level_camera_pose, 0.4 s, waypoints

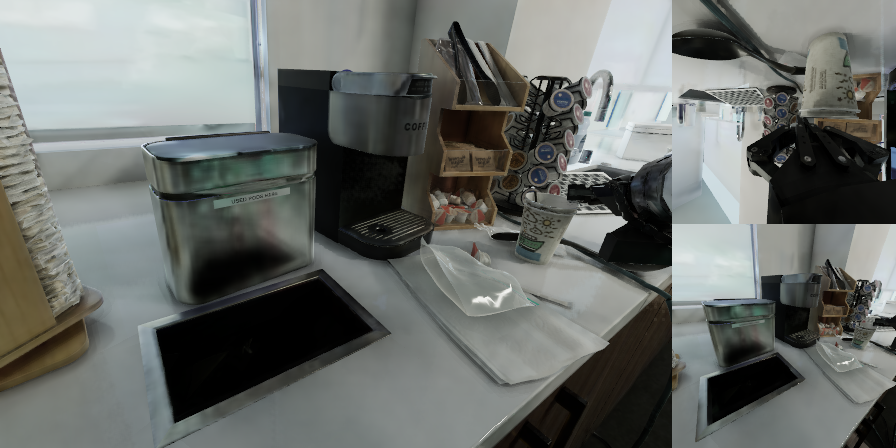R 455 185 567, 9 38 92, -100 0 9, 4. Camera 320, 2 42 91, 100 -5 0
R614546392509538592400500509004

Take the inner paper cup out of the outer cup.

R614547392509537593400501509003
